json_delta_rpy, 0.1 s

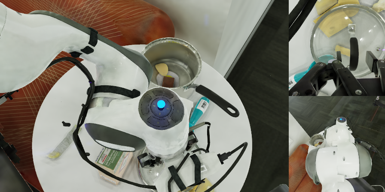R 498 -455 72, 17 2 -99, -94 30 -15, 46. Camera 253 -644 875, 34 39 -86, 75 -66 0

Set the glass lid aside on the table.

{"arm": {"position": {"x": 0.7, "y": -0.3, "z": -0.5}, "rotation": {"roll": 0.0, "pitch": -0.2, "yaw": -0.1}, "grip": 0.07}}
